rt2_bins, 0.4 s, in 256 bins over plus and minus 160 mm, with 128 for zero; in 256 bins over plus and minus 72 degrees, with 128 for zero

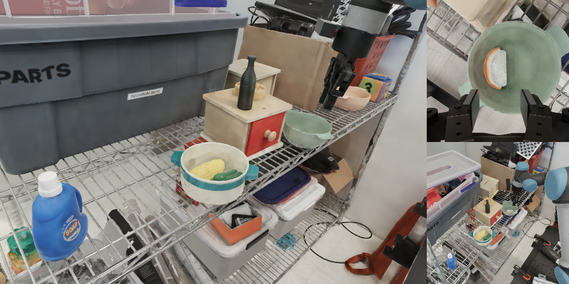R 625 -243 124, 8 11 -99, 61 -80 -4, 38. Camera 357 366 356, 61 -60 -52, -66 -75 8

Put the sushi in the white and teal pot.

0 135 135 89 140 142 131 140
